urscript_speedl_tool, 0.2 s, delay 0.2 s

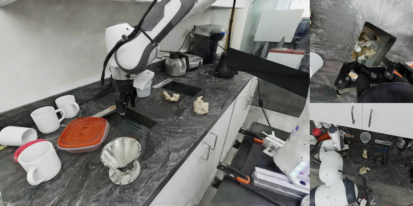R -125 360 547, 0 100 0, -28 0 -96, 88. Camera 402, -2 50 87, 100 4 0

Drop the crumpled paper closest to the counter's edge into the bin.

speedl(in_tool([0.179, -0.096, -0.036, 0.01, 0.00, 0.40]), a=5)
rq_move(0)
